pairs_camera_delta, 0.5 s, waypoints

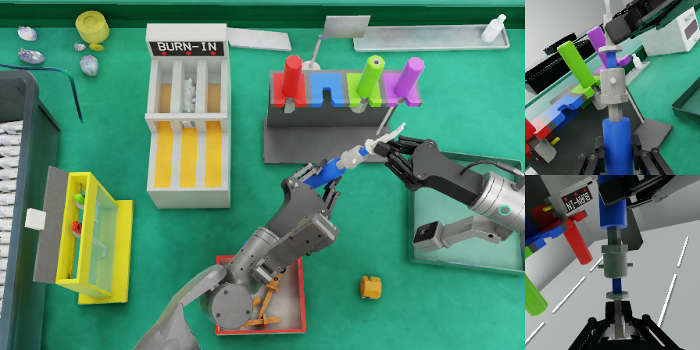R 168 -41 630, -87 -46 17, -45 61 -65, 7. L 103 -3 712, 62 -71 35, 70 69 16, 26. Camera 838, 2 -38 -93

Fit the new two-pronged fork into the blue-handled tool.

R: position x=-3 y=+2 z=+5 rotation rx=+0.1 ry=+0.1 rz=+0.1 grip=-7 | L: rotation rx=+0.0 ry=-0.1 rz=+0.0 grip=-26
